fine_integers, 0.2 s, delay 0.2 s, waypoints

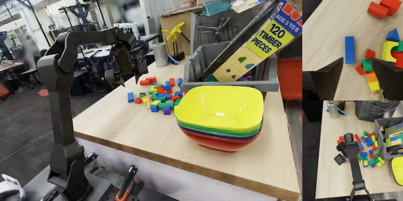R 445 67 90, 30 24 -92, 60 -80 -1, 54. Camera -112 -412 353, 73 51 -46, 46 -86 -21
44471,6747,8961,-28029,-9225,-5596,5364

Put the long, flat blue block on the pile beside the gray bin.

43970,7417,8718,-28016,-9479,-5512,5406
